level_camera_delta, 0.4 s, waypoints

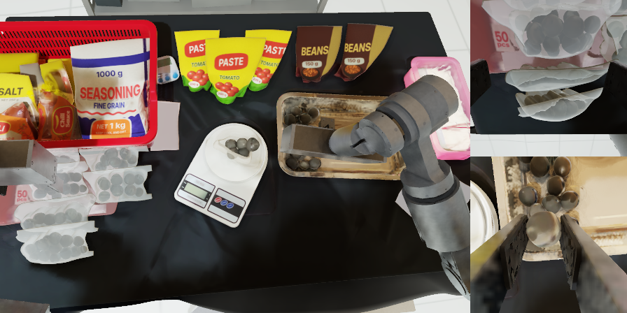R 216 673 267, 2 95 31, 99 1 -11, 24. L -334 649 167, 0 100 1, 100 0 8, 94. Camera 784, 7 94 34, 100 -8 0

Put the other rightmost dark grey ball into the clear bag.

R347502468507516501498 L500500500500500500500
